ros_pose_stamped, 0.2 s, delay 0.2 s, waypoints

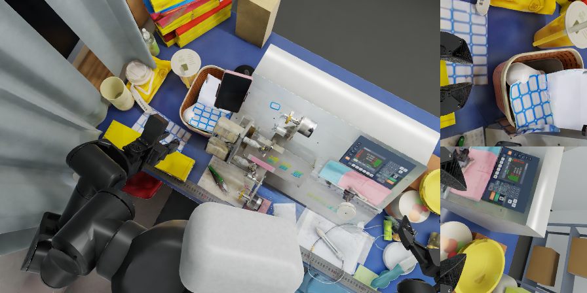R 376 -455 222, 76 29 -59, 37 -93 2, 92. L 266 285 94, 54 -8 -84, -15 -99 0, 26. Camera 153 49 1118, 15 8 -98, 46 -89 0
right_pose: {position: {x: 0.3761, y: -0.4553, z: 0.2218}, orientation: {x: -0.874, y: -0.170, z: -0.449, w: 0.077}}
right_gripper: {position: 0.0924}
left_pose: {position: {x: 0.2663, y: 0.2854, z: 0.0937}, orientation: {x: 0.956, y: -0.074, z: 0.282, w: 0.022}}
left_gripper: {position: 0.0265}

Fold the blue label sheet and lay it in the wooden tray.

left_pose: {position: {x: 0.2708, y: 0.2697, z: 0.0648}, orientation: {x: 0.968, y: -0.064, z: 0.241, w: 0.018}}
left_gripper: {position: 0.0263}
